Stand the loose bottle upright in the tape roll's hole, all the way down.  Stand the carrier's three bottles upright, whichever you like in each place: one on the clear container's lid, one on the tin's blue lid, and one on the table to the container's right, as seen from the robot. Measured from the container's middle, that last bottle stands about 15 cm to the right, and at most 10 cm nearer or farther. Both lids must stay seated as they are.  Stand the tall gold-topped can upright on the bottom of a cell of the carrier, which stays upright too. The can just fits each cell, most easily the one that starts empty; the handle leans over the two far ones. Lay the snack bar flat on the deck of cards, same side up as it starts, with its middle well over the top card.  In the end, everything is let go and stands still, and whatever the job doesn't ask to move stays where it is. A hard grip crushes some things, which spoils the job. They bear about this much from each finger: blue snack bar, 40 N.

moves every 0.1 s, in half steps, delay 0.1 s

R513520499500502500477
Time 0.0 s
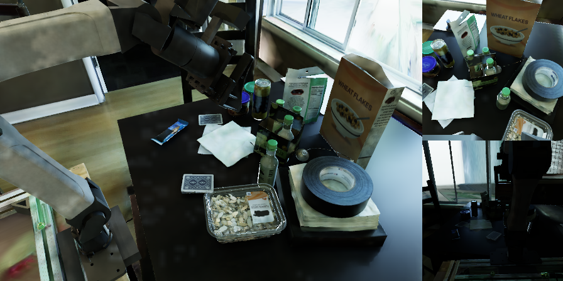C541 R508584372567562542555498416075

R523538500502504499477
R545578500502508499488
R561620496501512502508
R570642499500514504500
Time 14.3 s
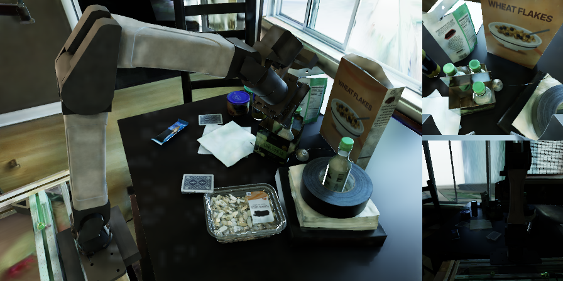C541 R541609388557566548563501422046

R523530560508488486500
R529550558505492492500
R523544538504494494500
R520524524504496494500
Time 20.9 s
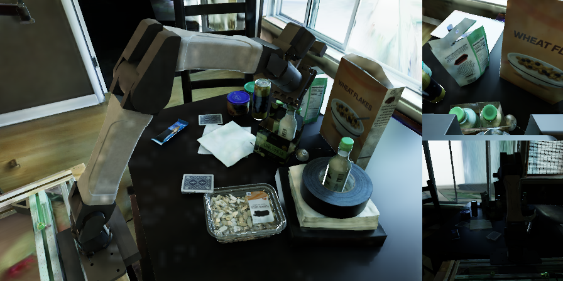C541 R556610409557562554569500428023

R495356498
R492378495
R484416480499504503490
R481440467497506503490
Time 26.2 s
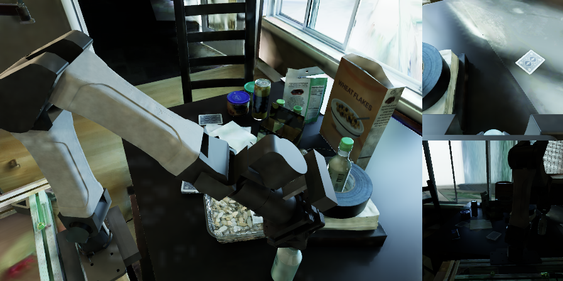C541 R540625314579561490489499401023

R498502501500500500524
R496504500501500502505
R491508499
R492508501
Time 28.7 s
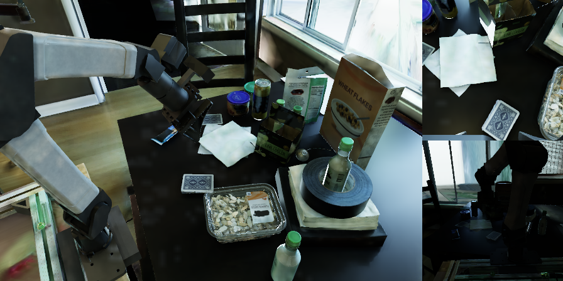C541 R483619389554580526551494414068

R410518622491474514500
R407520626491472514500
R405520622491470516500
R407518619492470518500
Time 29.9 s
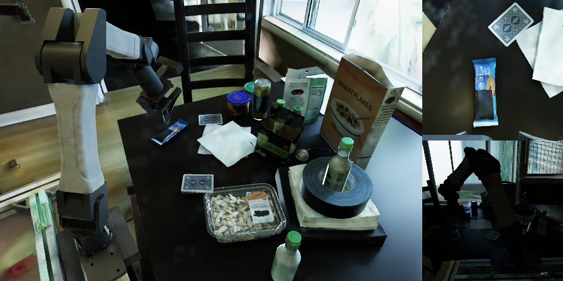C541 R456639429530591529576495435068

R500498523506494500500
R499496520506496500500
R498496518504496500500
R499498515504496499500
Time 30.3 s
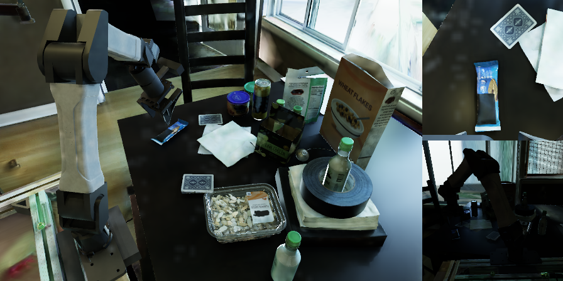C541 R456639431530590531576496435068

R499498513
R501498513
R500496511
R499494509
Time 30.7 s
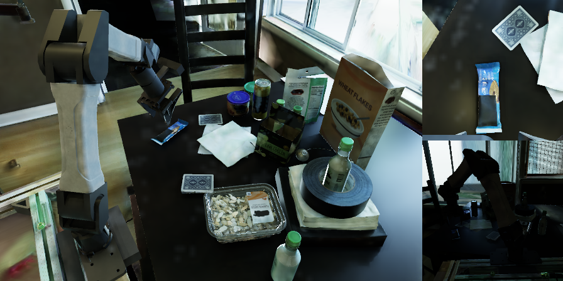C541 R456640431530590531576497436068

R498494507
R499496503
R497500499
hold
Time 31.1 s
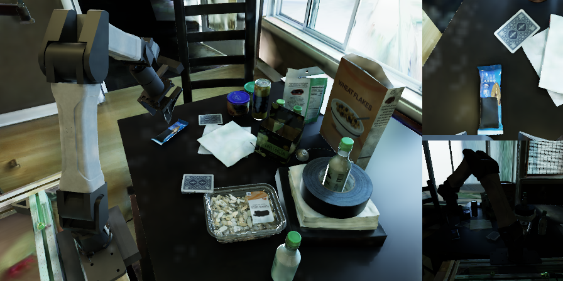C541 R456639433530590532577497436068

hold
R503522507
R508544516
R513570527
R517584532498502501500
R521574533
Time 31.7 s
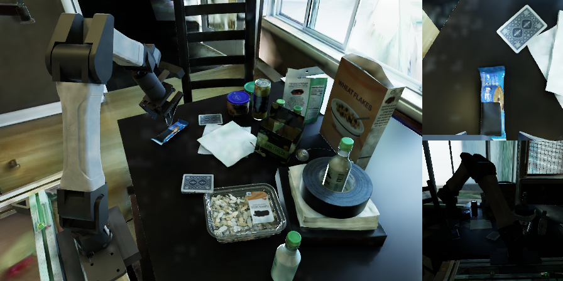C541 R456647435530590531577496437068

R524558534
R523540532506502500500
R527534530508504499500
R523522521506504500500
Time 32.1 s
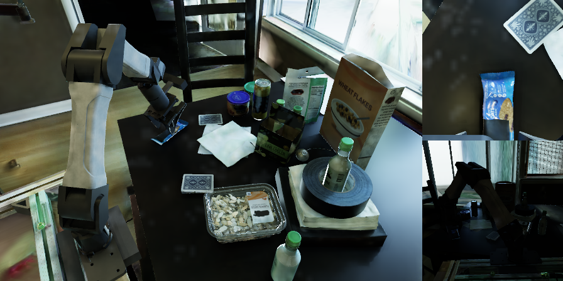C541 R457658438530591530578496437068

R519512510
R515504505
R512500504
R513500501
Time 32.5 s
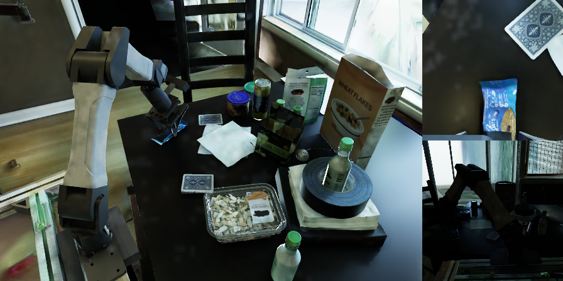C541 R458660440530590532577497437068

R513502499
R510502498
R508502499
hold
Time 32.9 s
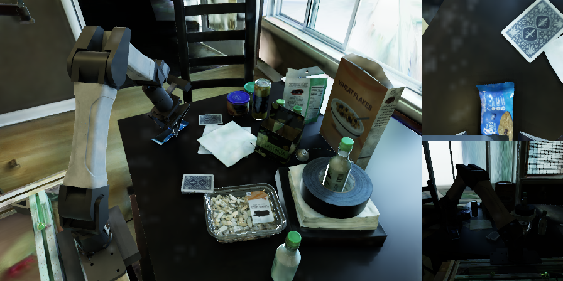C541 R460660440530590532577497436068

hold
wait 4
R498500501500500500494
R498500501500500500494
R500500500500500500488
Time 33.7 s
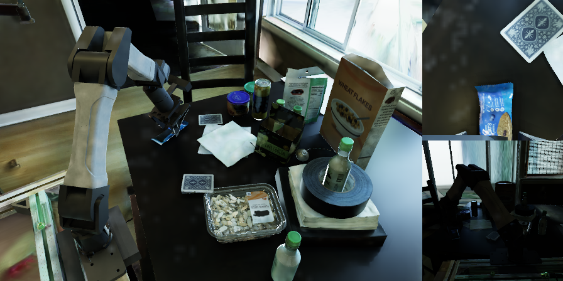C541 R460660440530590532577497436063

R499500498500500500488
R499500498500500500494
R497500499500500500488
R499500498500500500488
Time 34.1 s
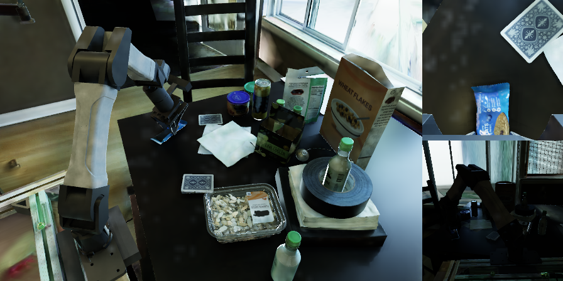C541 R460660440530590532577497436046

R499500498500500500488
R499500498500500500488
R499500498500500500494
R499500498500500500494
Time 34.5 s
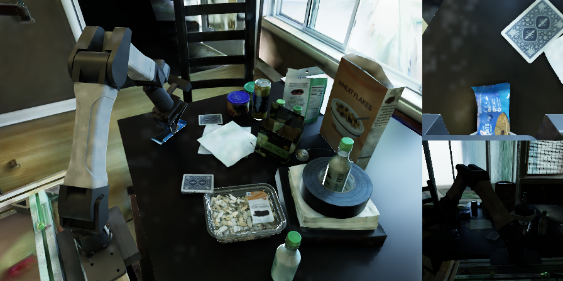C541 R460660441530590532577497436037

R499474498500500500494
R499446498500500500504
R503416490
R506388483
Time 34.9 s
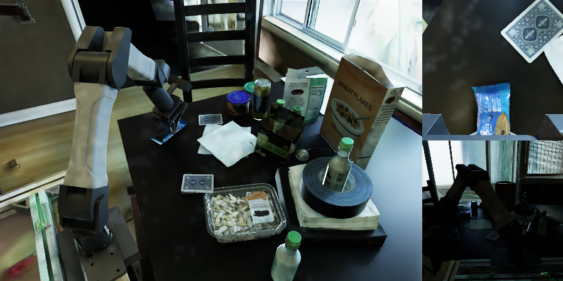C541 R460660440530590531577497436037

R516378468
R524380456
R538408425
R544444387
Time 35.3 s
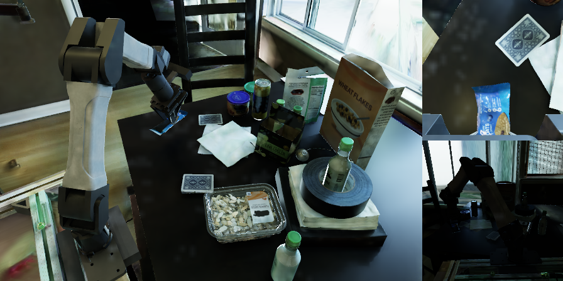C541 R462646439530589534576499436037

R554476346492498501500
R563486341
R569478345
R574470358509494496500
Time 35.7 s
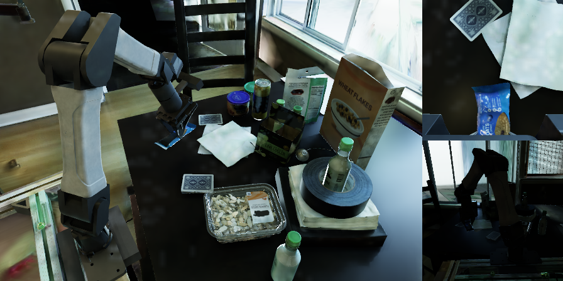C541 R471644413529592527575496434037

R572466374513492495500
R567472380512490493500
R552486401509488495500
R538500419507486495500
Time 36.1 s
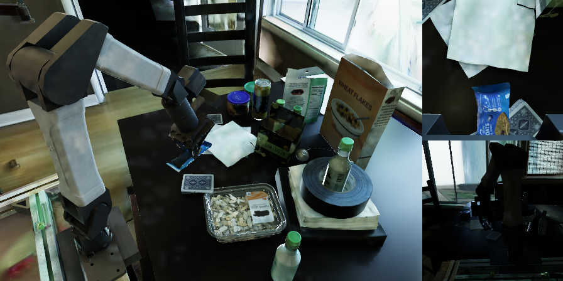C541 R483642389529591528573498431037

R523520448505486496500
R514536465505488496500
R506546483507490495500
R504554494507492495500
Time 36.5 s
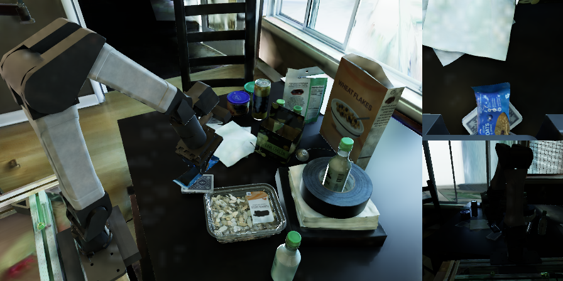C541 R487646379529591530575498434037

R504540500506496498500
R503522501
R505504502
R504500500
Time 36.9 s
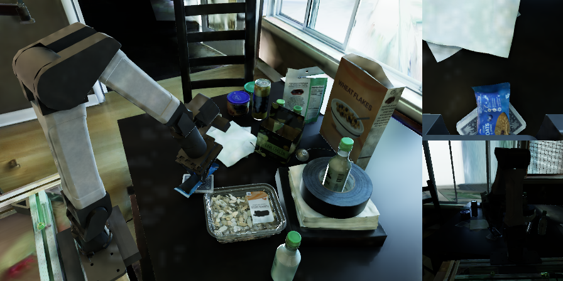C541 R488652379528591532576499435037

R499502496
R495502493
R495502493
R496500495
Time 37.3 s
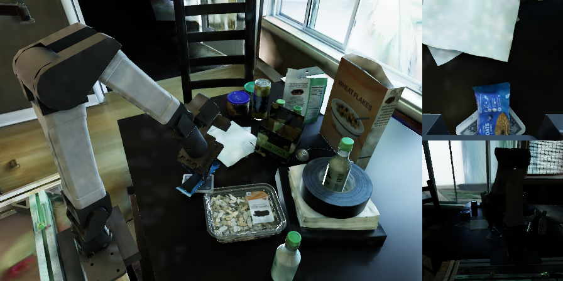C541 R488652380529590533576499436037

R499506498
R499514498
R500522500
R500526500
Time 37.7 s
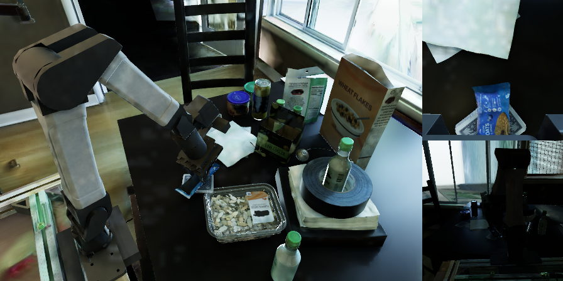C541 R488653379529590533576499436037

R501522502
R501514502
R503506501
R503506501
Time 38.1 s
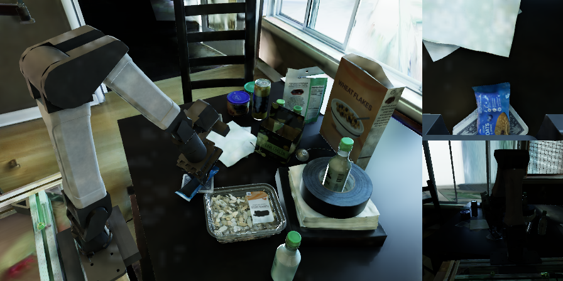C541 R488655379529590533576499436037

R500506500
R499506498
R499504498
hold
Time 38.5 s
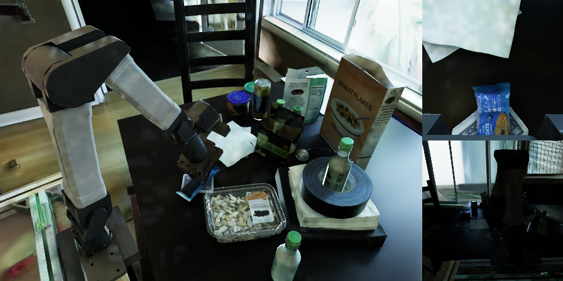C541 R488656379529590533576499436037

hold
hold
hold
R500500500500500500518
R500500500500500500518
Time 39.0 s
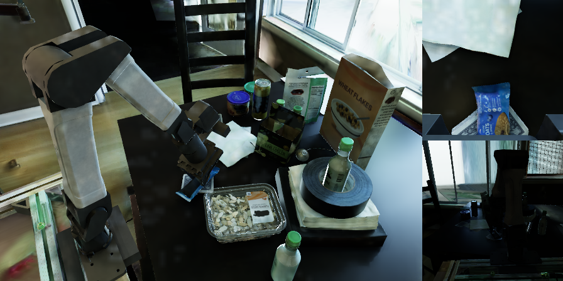C541 R488656379529590533576499436038

R500500500500500500514
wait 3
R507456508501500497500
R514414514504500494500
R513380517504500494500
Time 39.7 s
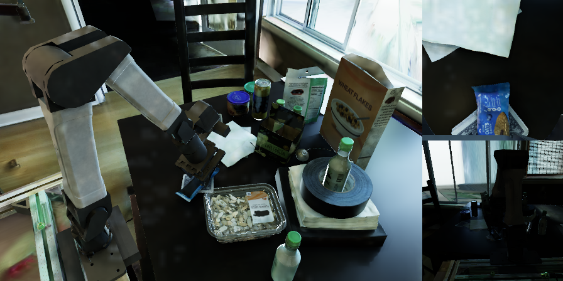C541 R488655379529590533576499436054

R517356521506500493500
R511382524499500498518
R503422518492500507518
R507452529499500503512
